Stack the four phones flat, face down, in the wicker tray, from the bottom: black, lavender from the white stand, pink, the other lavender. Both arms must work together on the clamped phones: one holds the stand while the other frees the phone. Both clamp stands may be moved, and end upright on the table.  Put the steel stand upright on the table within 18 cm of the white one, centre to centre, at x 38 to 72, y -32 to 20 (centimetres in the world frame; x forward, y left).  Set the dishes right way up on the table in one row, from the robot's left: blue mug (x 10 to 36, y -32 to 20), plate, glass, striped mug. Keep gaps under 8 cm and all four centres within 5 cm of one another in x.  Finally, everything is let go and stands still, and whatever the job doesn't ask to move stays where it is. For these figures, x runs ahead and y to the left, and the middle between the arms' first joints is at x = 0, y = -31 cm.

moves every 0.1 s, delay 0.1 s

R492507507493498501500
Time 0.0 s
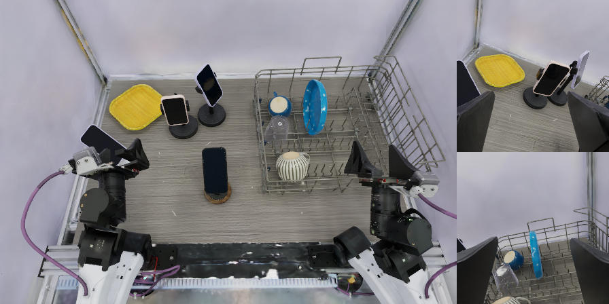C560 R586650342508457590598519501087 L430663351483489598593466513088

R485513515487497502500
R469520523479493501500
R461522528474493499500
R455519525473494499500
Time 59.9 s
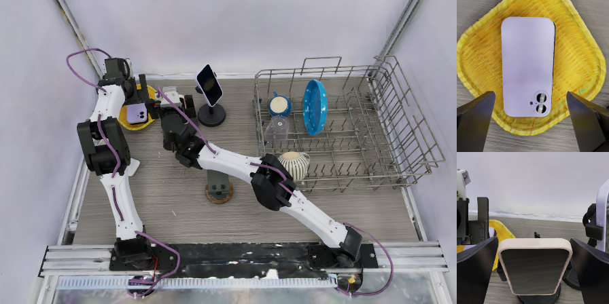C560 R453687411488491599599500512087 L408724436489578561598500518086

R500502499 L500504500
R500502499 L500504500
L500504500
L500504500
L500504500
L500504500
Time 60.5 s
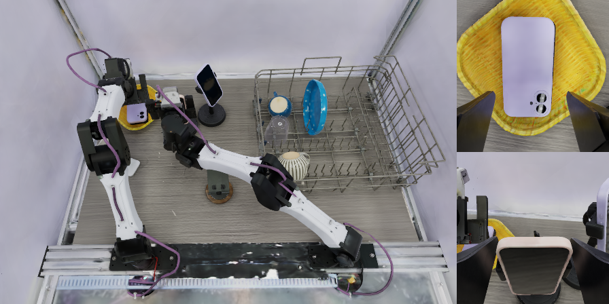C560 R453688411488492599599500512087 L408724436489578561598500518086

L500504500
L500504500
R501499500500500500460 L500504500
R501499500500500500460 L500503500
R501499500500500500460 L500503500
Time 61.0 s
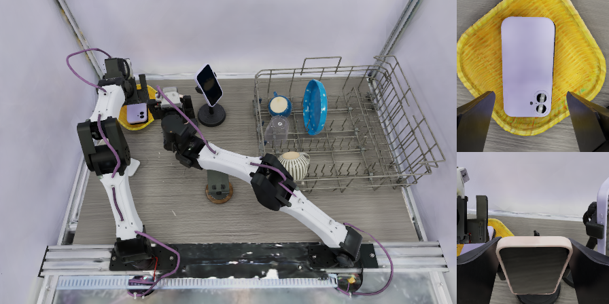C560 R453688411488492599599500512075 L408724436489578561598500518086

R500499499500500500460 L500504500
R500499499500500500460 L500503500
R500499500500500500460 L500503500
R501493500499500499490 L500503500
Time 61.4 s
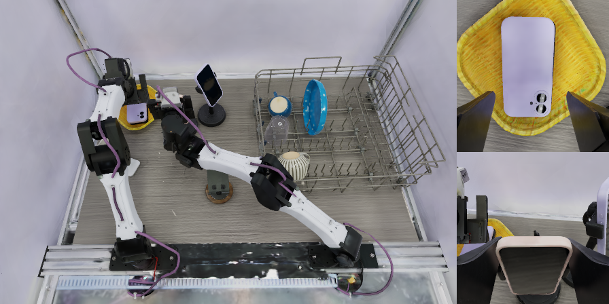C560 R453688411488492599599500512075 L408724436489578561598500518086

R501487500499500498490 L500503500
R503474497 L500503500
R505461494 L500503500
R505447488500496500490 L500503500
R506433482501493501490 L500503500
R501420474502486504490 L500503500
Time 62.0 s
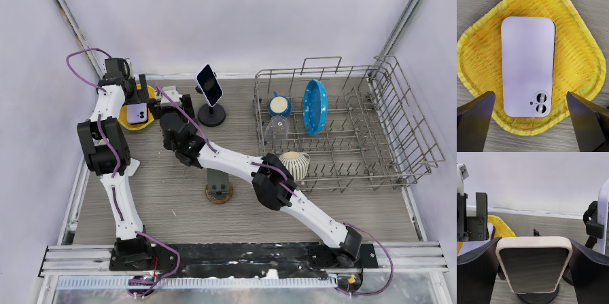C560 R454688411487496599599498513075 L408724436489578561598500518086

R494406466504480508490 L500502500
R489395461505475513490
R485384456506471518490
R488375454507469522490
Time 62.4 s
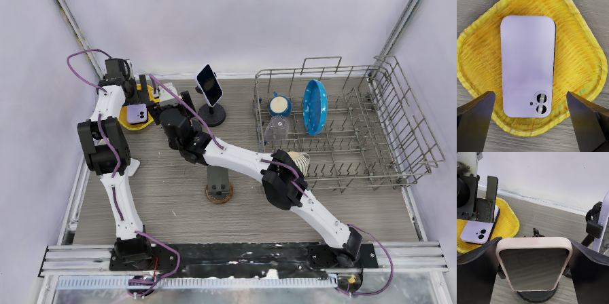C560 R453687406472507596595489528075 L408724435489579561598500518086

R493366454508468525490
R502362457509468526490
R509361461510468527490
R519365468511469526490 L512486495506507497494
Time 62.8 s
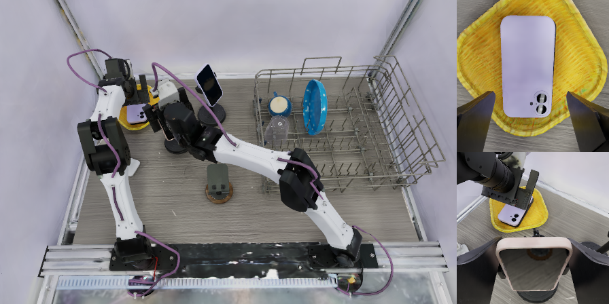C560 R448679394445516582583495556075 L408724435489579561598500518086

R527370475512470525490 L524472489512514494494
R535377480513472524490 L537453475518519490486
R538382481514472523490 L545426467526522488490
R538386476516471523490 L545403466534522487484
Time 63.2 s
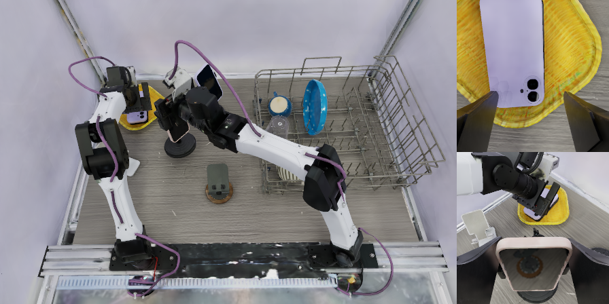C560 R456670390424519562564504577075 L415724426502577564599491508073

R536388470517470523490 L544397466538521487490
R532389462518469524490 L542406463537520487484
R530390456519468524490 L542419458534520487490
R527392451520468524490 L540430451531520487484
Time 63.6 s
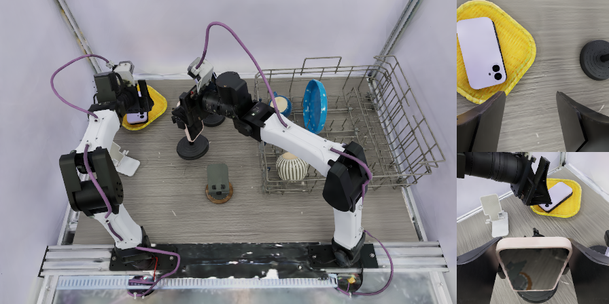C560 R467667387412520543545511588075 L428697414522551583597481485055

R525395447521469524490 L539433446530520487490
R521399450521473523490 L539437440529520489490
R518402454521477523490 L541441436529521491500
R512405467521485523490 L543453431527522495500
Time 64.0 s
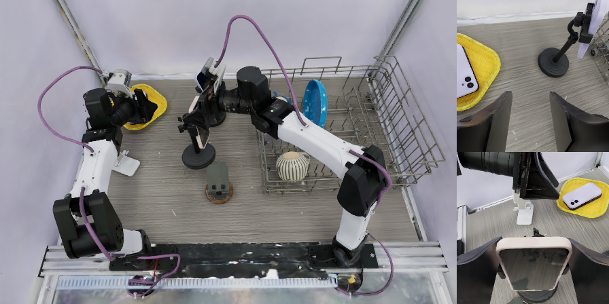C560 R472663378404517523526516595075 L438682400538528588592478467044

R510410478521491522490 L543465427525523498500
R508414485521495521490 L542482427523522501500
R508416489520497520490 L541495428520521503500
R508417490520498520490 L539505446516517504500
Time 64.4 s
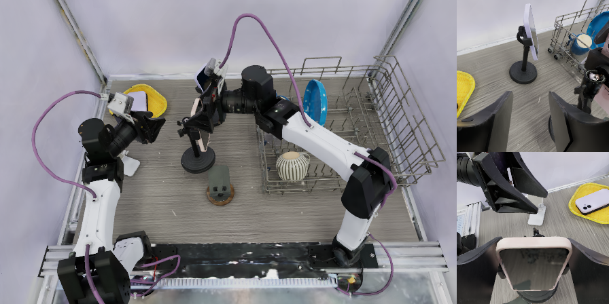C560 R473661374402514516518517597075 L449672378555505584584489446043

R508417490520498520490 L536509463512514504500
R508417490520498520490 L532510486507510503500
R508417490520498520490 L526514502501507502500
R507419490520498520490 L513511507
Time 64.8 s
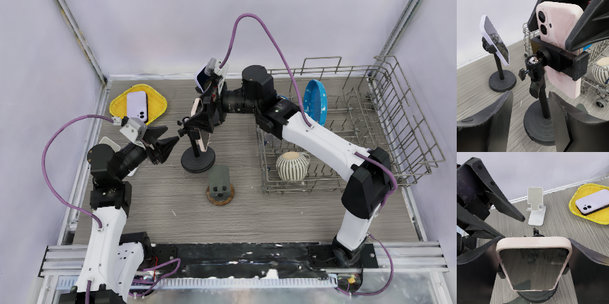C560 R473659373402513515517516597075 L462672366568496573573499432043

R506425492519499518490 L504509507
R503438496516499516490 L497503503
R499457501513500512490 L497499500503498501500
R497477505509501508490 L497499500503499501500
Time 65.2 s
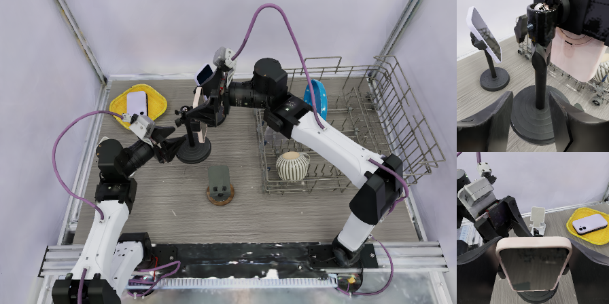C560 R476643370401500513513507599075 L464675368569499572572496431043

R496495508505502504490 L498499499503499501500
R496503508502502501490
R496506508 L499502499
R496508507 L499504500
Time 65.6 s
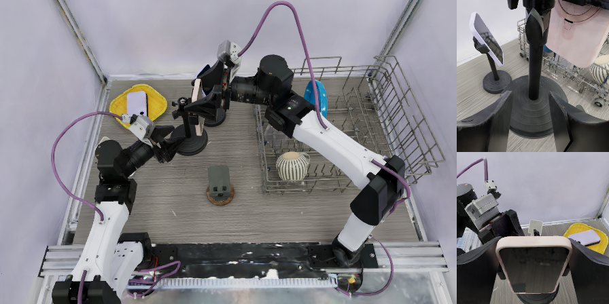C560 R476638370401493512512502599075 L464674368569497573573498431043

R496509507 L499505501
R497509507 L499504501
R497510506 L499503501
R498508505 L499502501
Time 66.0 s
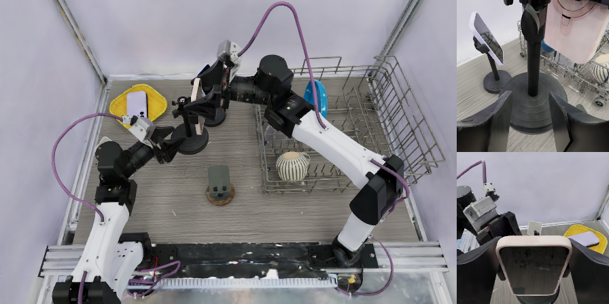C560 R475638370401493512512502599075 L464674368569497573573499431043

R499505503 L499502501
R500502501
hold
hold
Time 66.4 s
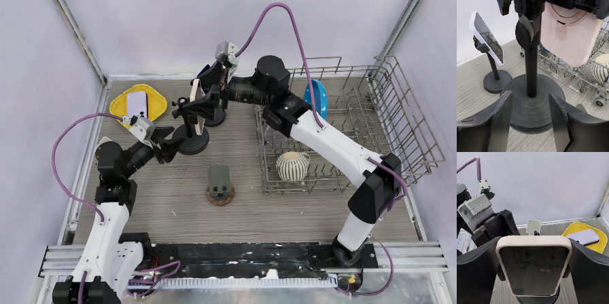C560 R474639371401494514513502599075 L464674368569497573573499431043

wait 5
L501499503500498499500
L501498506500496499500
L504497509500495499500
L507496511500494498500
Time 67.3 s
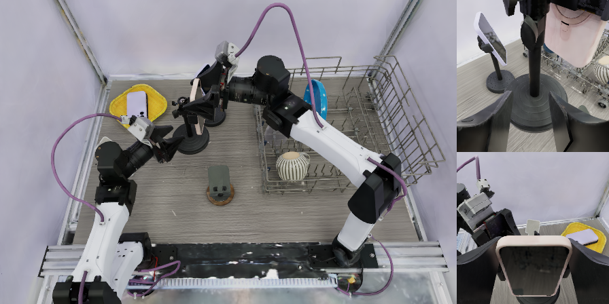C560 R474639372401494514514502599075 L463674369566497575575499433043

L513495513500496499500
L514492516502497499500
L515489518502498499500
L515484519504499499500
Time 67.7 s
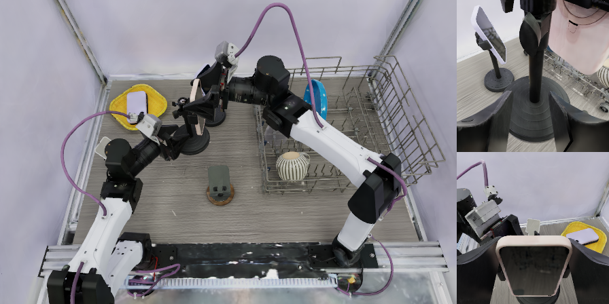C560 R474640372401494514514502599075 L467678372565500576576496435043

L514480515505500499500
L512476510506500499500
L509475506507500499500
L506477504506500499500
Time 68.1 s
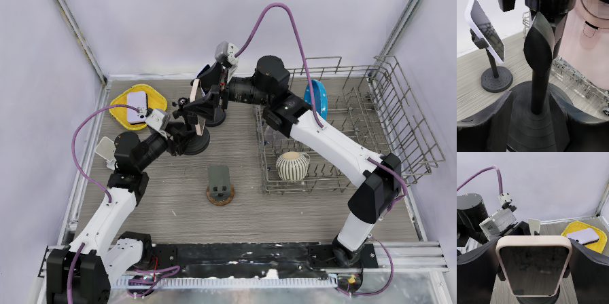C560 R474640372401494514514502599075 L470680377564503576576495436043

L504479503506501499500
L504480502505501499500
L504480502505501499500
L505480501505501499500
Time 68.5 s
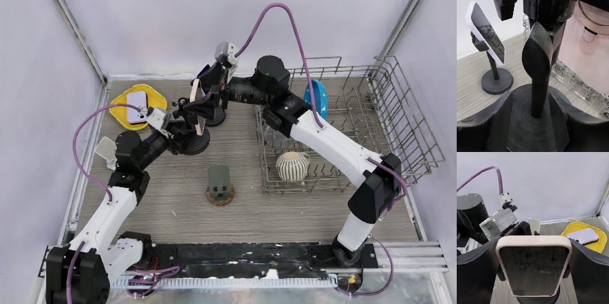C560 R474640372401494514514502599075 L470679377564502577577495436043

L504482501505501499500
L503490500
L501497500
hold
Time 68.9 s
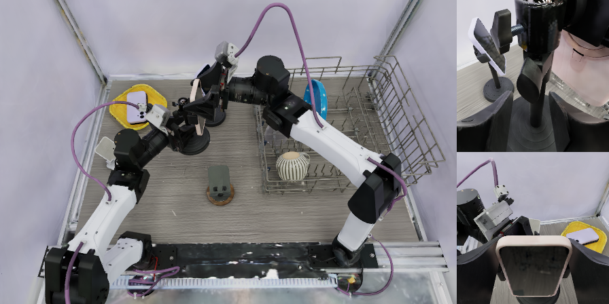C560 R474640372401494514514502599075 L471674378565498576576497435043

hold
hold
L500501500499500500460
L500501500499500500460
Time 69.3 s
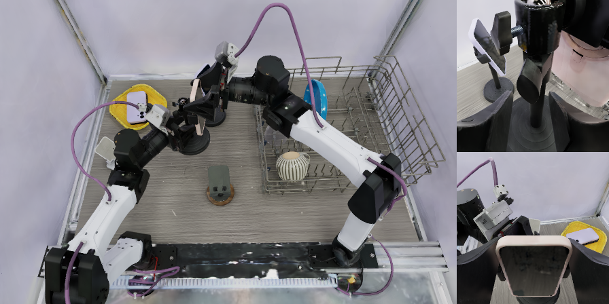C560 R474640372401494514514502599075 L471674378565498576576497435036

L500501500499500500471
L499502500499499500485
L499502500499499500485
L499501500499499500485
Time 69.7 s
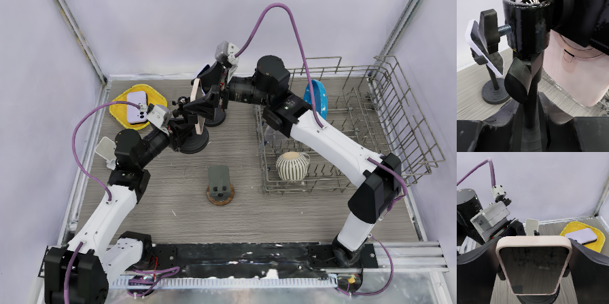C560 R475640372401494514514502599075 L472674377566497575575498434016

R500500499499500500514 L498501501
R500500499499500500506 L498501501
R501500499499500500505 L498501500
R500508500497500498500 L499494500
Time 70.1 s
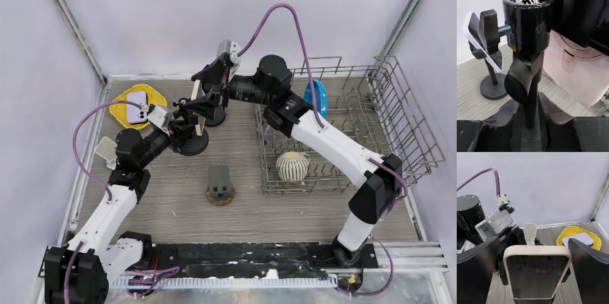C560 R475635372402489515515498599082 L472678377565503576576495435016

R496523503493499494500 L500482500508500498490
R492536507490500492500 L502474500512501497490
R491539509489500491500 L502473499512502497490
R493542506490501490500 L498482495511503504490
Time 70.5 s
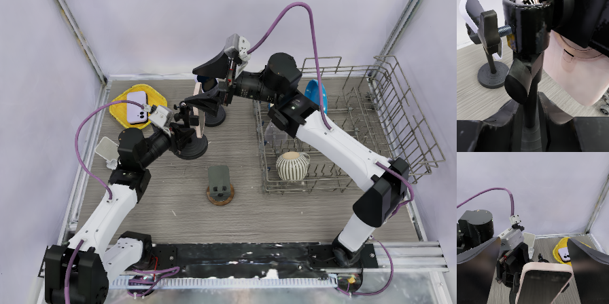C560 R477630370402484513514494599081 L471681377564508576577492436016

R494545502492501490500 L494493491510504511490
R498544494494501490500 L486501486510504518490
R501540487496502491500 L481510484508504523490
R503535480498502492500 L479514483506504525490
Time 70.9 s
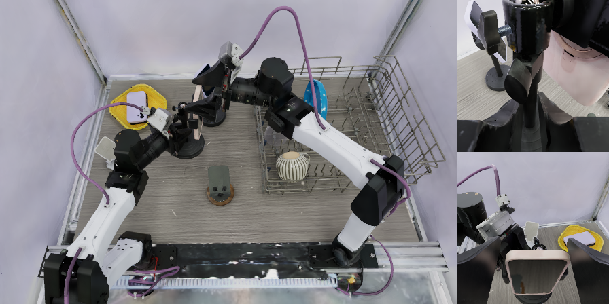C560 R476641371401493514514501599081 L469679375564507576576503435016

R506526475500502493500 L480515482505504526490
R509519475502502495500 L482513482504505526490
R509518477503502495500 L482510482504505526490
R508522478503502495500 L482504482505505526490
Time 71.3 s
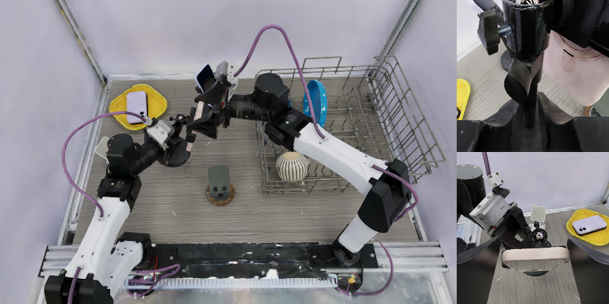C560 R476650365401500515515504599081 L462685370562520576573522435016

R506525478503502494500 L482498483506505526490
R506526478503502494500 L483493483507505527490
R506524478503502495500 L483492484507504527490
R507523478503502495500 L483492484507503527490
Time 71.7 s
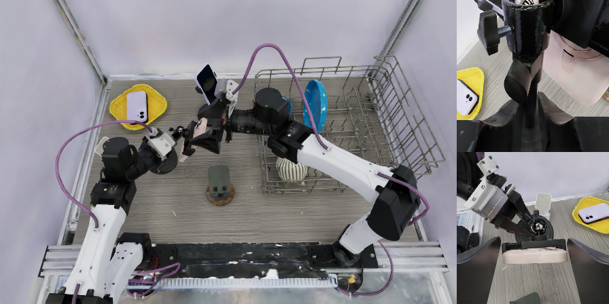C560 R477658359401506515515504599081 L457687365558532575564540434016

R507522478503501496500 L484492484506502526490
R505519480504501496500 L490489487506503522490
R505516482504500497500 L495485489506504517490
R503508487504500498500 L499485494506504511490
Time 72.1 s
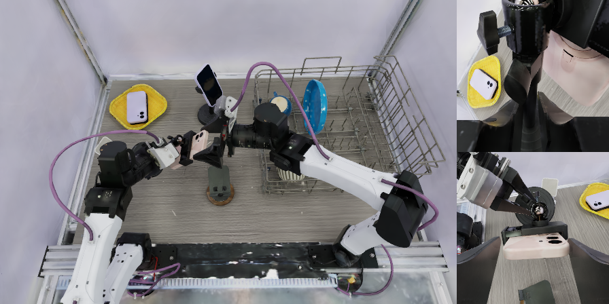C560 R479666352402512515516505599081 L452687360550541576553555436016

R503503492504500500500 L500486498505503507490
R503498496504500500500 L501487500504503504490
R503498496504500500500 L502487501503503503490
R503498496504500500500 L503486501504503502490
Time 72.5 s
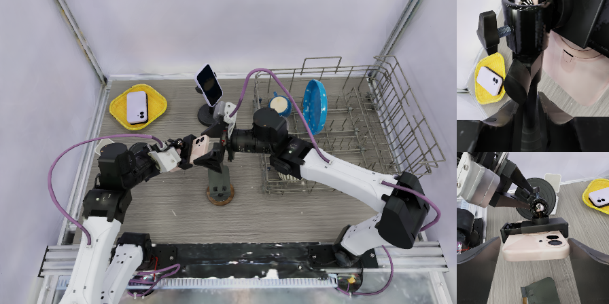C560 R479668351402513515516505599081 L451687359548543577549559436016

R503498496504500500500 L504486502504503501490
R503498496504500500500 L504487503504503501490
R502499497 L503491502502502500490
L502496502
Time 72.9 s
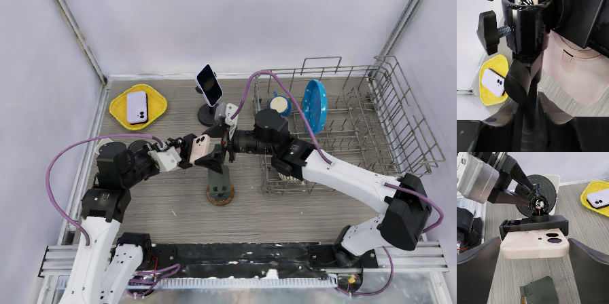C560 R480667350402512515516502599081 L451684359548542577547562437016

L502499501
R499502500 L502501500
hold
hold
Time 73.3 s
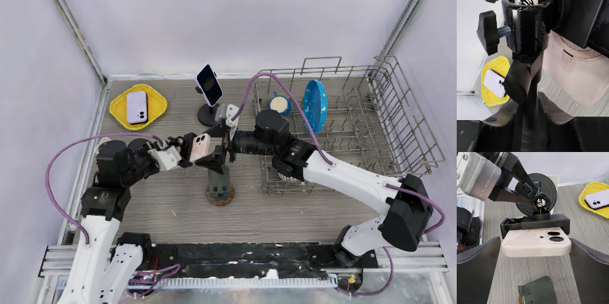C560 R480667350402512516516501599081 L451683359549542577546562437016

hold
R497501501
R494502503
R492503504
R490503505
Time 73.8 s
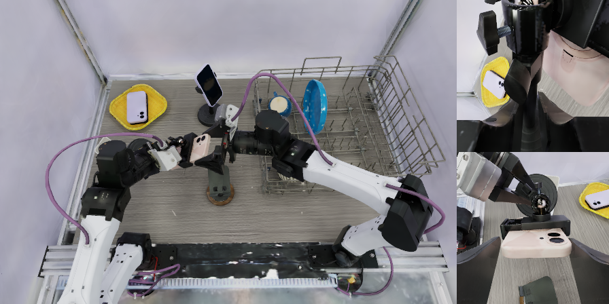C560 R480667350402512515516500599081 L452683359549542576546562437016

R491504505
R493502505
R495498505500501501460
R495496504500501501460
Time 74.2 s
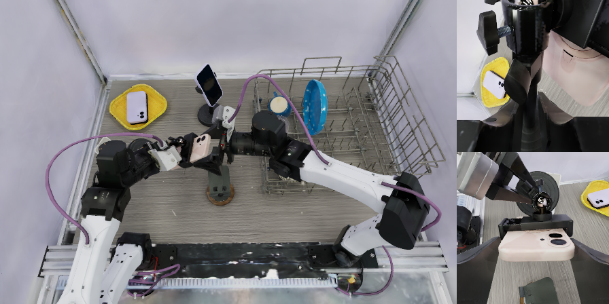C560 R478669350402513516516501599075 L452683359549542576546562436016

R495496504500500501460
R495497503500500501460
R496496502500500501460
R506498498492499503490
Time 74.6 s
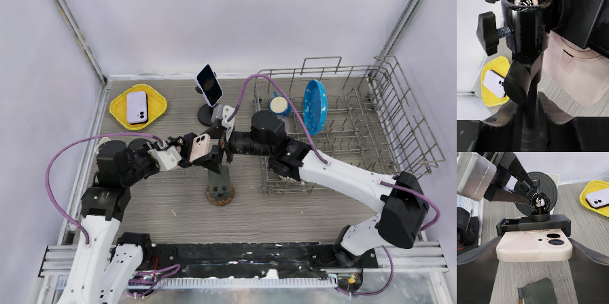C560 R478669350402513516516501599075 L451683359548542577547562437016

R516499493484499504490 L502500499
R530503490475500505490 L502500499
R543506485467500506490 L502500499
R555507482462500505490
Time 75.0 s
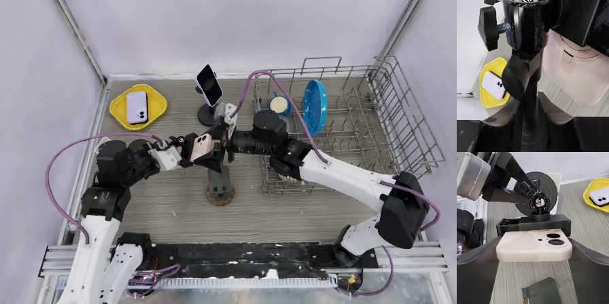C560 R480670351402511515516510598075 L453683359552541575546560435016

R559507481460500504490 L492501503501497503490
R561504480460500503490 L481503507501491505490
R564502480461500502490 L471507511501485508490
R567501481465500501490 L462511515499479510490
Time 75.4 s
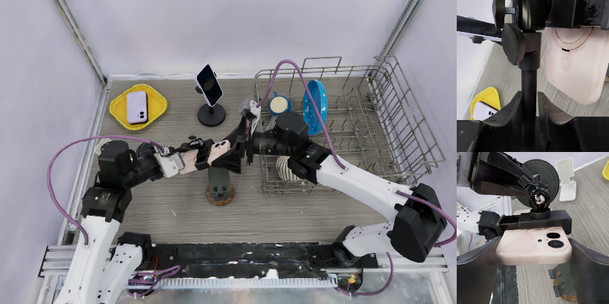C560 R492671348401510513516540590075 L464680355570534563537558428016

R571501481468501500490 L454516519498474512490
R570503481475501499490 L450521520496471513490
R500500500500500500490 L452523519494472513490
R500500500500500500490 L470522508493483509490
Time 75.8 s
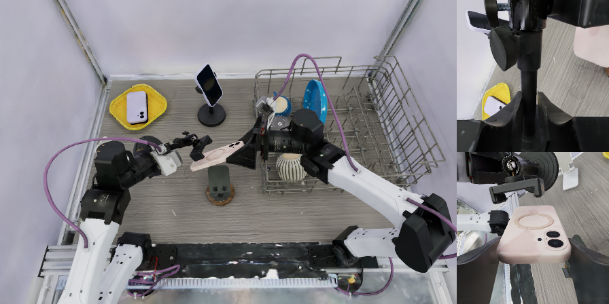C560 R504673350402513516521556580075 L458677358561532573544563436015

R476491503509499502490 L484520501493492506490
R487499502505499501490 L492517498494496504490
R504494507504503501490 L497512497495499502490
R506488505506503503490 L501508497497501501490
